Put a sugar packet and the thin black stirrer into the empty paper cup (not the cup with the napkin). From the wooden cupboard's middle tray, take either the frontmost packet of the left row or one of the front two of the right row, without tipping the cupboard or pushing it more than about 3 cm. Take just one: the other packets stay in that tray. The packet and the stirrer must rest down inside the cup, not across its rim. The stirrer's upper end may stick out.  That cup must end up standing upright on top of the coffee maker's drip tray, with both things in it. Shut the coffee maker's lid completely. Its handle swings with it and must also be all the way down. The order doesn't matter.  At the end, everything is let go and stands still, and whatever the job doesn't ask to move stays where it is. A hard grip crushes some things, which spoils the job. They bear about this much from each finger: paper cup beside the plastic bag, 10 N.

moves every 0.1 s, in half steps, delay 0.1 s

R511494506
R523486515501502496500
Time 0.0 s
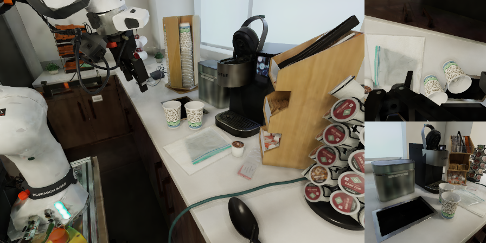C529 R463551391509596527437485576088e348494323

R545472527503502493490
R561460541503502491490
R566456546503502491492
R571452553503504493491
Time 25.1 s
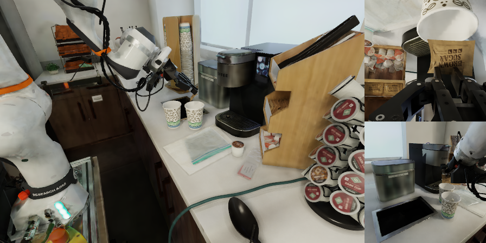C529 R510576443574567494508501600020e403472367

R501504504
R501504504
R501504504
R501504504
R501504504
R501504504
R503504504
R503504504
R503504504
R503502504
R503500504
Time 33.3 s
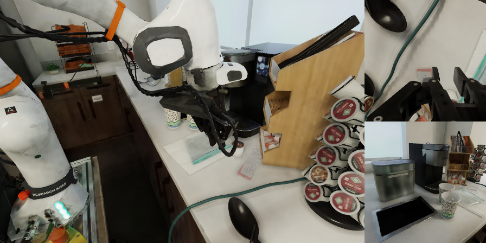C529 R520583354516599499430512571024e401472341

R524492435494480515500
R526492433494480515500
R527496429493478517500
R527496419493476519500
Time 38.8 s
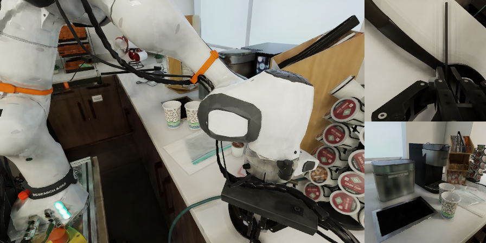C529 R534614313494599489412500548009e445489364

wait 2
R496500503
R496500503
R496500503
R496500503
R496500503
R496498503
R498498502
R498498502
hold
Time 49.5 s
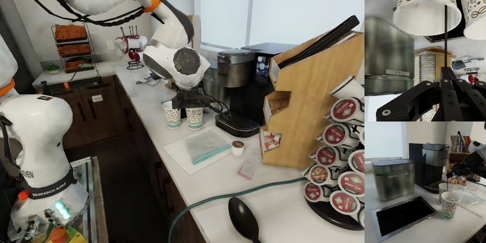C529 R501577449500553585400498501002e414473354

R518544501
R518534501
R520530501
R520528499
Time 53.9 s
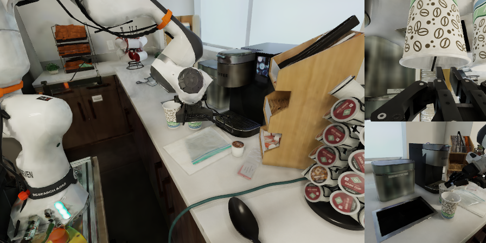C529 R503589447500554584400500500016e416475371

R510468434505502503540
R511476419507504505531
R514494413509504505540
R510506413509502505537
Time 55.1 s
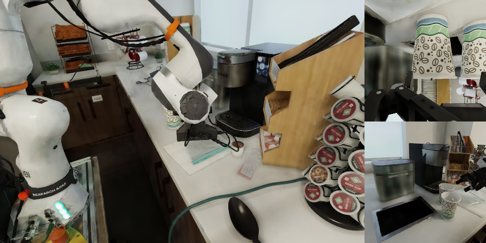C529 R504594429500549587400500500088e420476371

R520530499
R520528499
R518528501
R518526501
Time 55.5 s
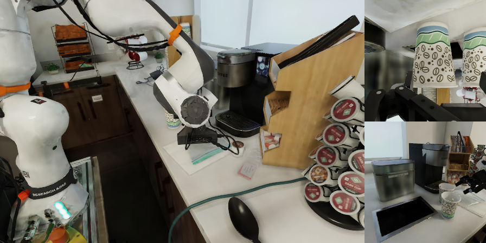C529 R504597429500550587400500500088e421478376

R518522501
R518516499
R518510499
R516508499
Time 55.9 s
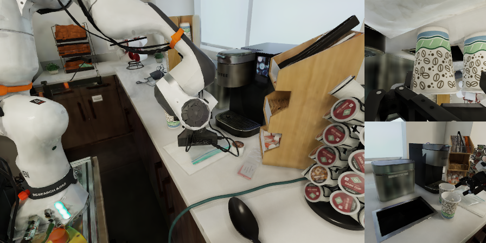C529 R504599429500550587400500500088e423479378

R516506499
R516506499
R514508500
R510508500
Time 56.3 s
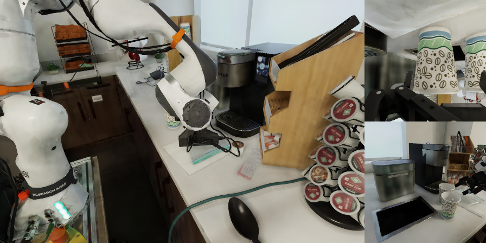C529 R506599429500550587400500500088e423480379

R504506501
hold
hold
hold
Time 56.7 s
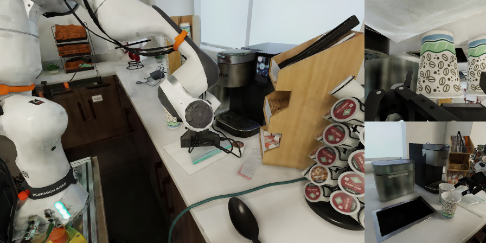C529 R507601429500550586400499500088e424481381

R500496500
R498496500
R498496498
R498496498
R498496498
R498496500
R498496500
R498496500
R498496500
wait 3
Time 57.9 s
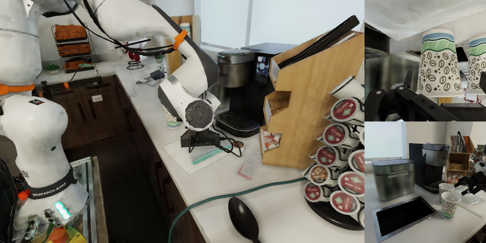C529 R507600429500550587400500500088e424481381

R498502498
R497502496
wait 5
R501512518
R501524534
R502530552
R506536560
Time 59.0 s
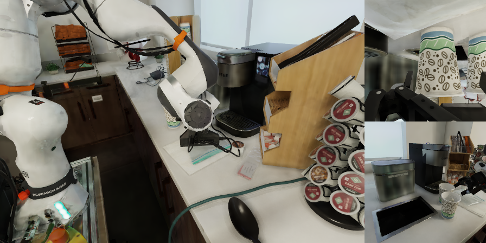C529 R506600431500549587400499500088e424481381

R510536547
R515532542493500497500
R518528536493500497500
R518524534495500497500
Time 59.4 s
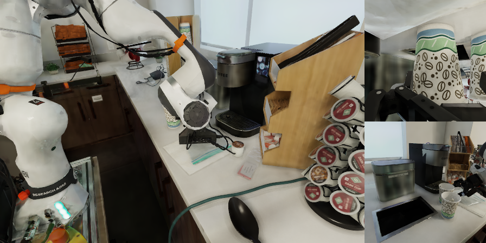C529 R505602438499548588400498500088e425482384

R515522532495500497500
R514522524493500497500
R514522524493502497500
R512522524494502499500
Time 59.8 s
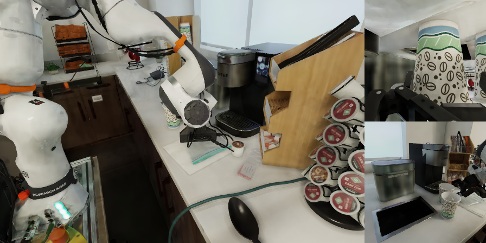C529 R506603441500548588400499500088e425483386

R510520527
R510520527
R512520522
R511522517
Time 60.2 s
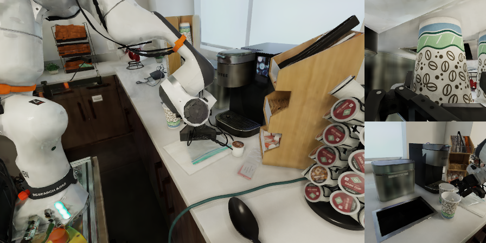C529 R506603444500548588400500500088e425483387

R510522513
R512522510
R512520510494502501490
R512520510494502501490
R508518511496500501493
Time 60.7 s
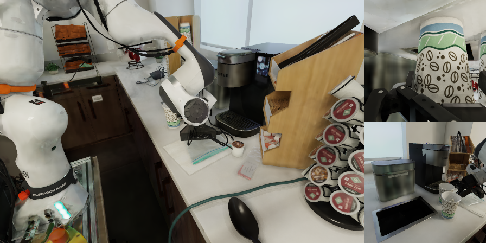C529 R506603444500548588400500501082e425484388

R506514509
R503510504
hold
hold
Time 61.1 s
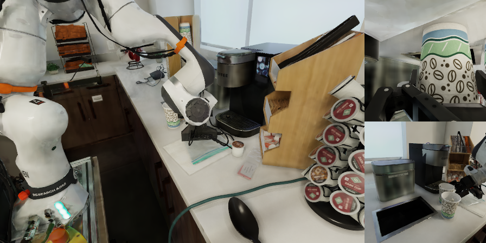C529 R507606446500550586400500500078e425485390

R500494498
R498492498
R498492498
R498492498
R498492498
R498492498
R498492498
R498492498
R498494498
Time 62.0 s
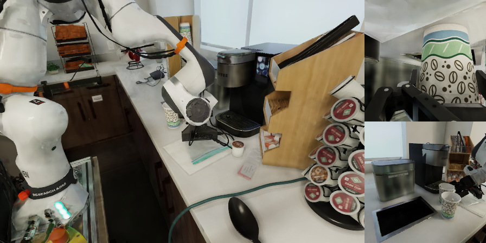C529 R507606446500550586400500500078e425486391

R498496498
R496500499
R496502499
R496502499
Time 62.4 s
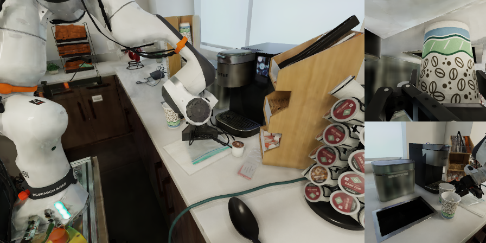C529 R507605446500549587400500501078e425485390

R496502499
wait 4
R500496500
R500492500
R500478500
R500466498
R504446497
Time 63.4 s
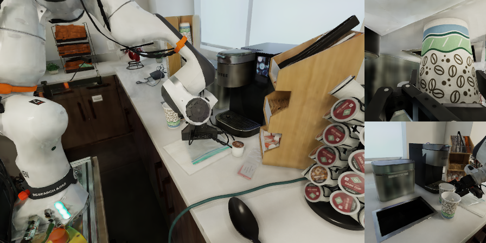C529 R507604446500549587400500500078e425484389

R508428497
R523416490496506501500
R534410484496512501500
R549428476496520499500
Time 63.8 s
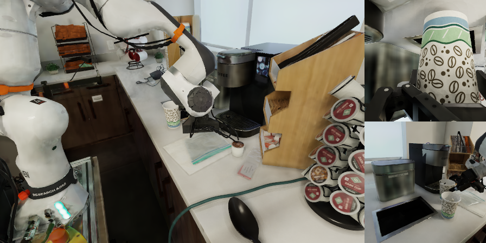C529 R509594445500549587400499501078e422480382

R556448469496528499500
R555474467496530501500
R552492467496530503500
R550500470498530502500
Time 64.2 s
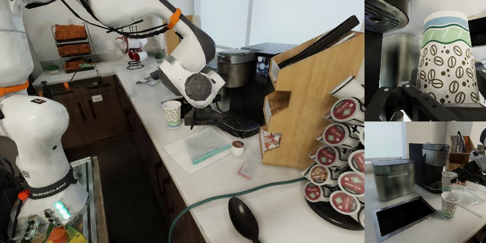C529 R517586440511549586401500513078e420477373

R552504469498532500500
R556504469498532500500
R557502466498532500500
R557500466498532500500
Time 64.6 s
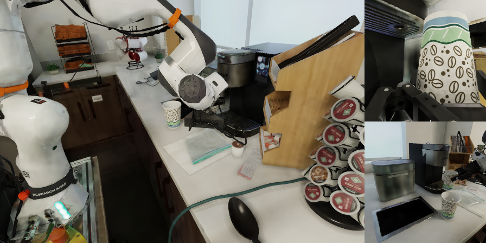C529 R524586435524549584404499527078e419476372

R559500464498532500500
R561500466498534500500
R565500465498534500500
R577502474496536499500
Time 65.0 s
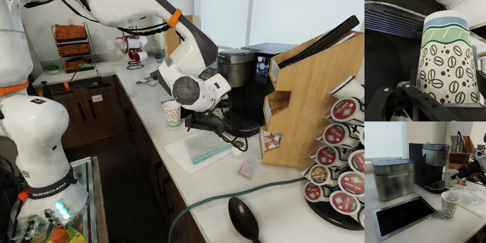C529 R531586429536549580409499542078e420477373

R590502482496536499500
R592506507494528499500
R584510529494520499500
R573516541492514501500
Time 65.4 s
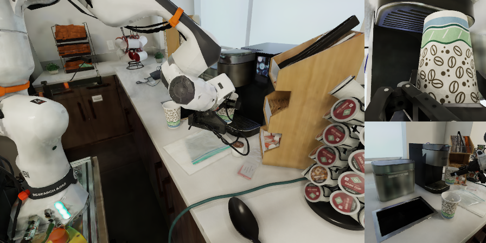C529 R540584426548547574417498555078e421478375

R556520536492510501500
R550520533492506501500
R545518527492504499500
R543514526494504499500
